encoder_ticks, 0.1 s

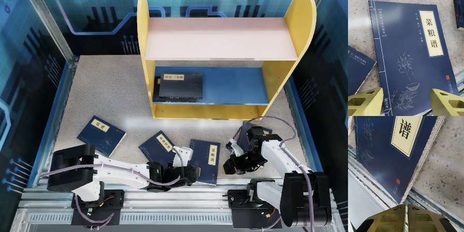R joints 1 65 25 -60 -39 -14, 96 -197 44, -16 62 -77, 16 -75 -64, 0. L joints -84 91 43 -5 -26 -60, 108 -56 61, 48 -50 -72, -37 -86 35, 47. Camera -167 -3 945, 50 1 -86, 0 -100 -1
2065,2788,2336,1363,1605,1887,0,1089,3081,2538,1993,1757,1362,47

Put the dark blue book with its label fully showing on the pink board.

2067,2793,2335,1369,1586,1886,0,1083,3092,2511,2041,1723,1343,46
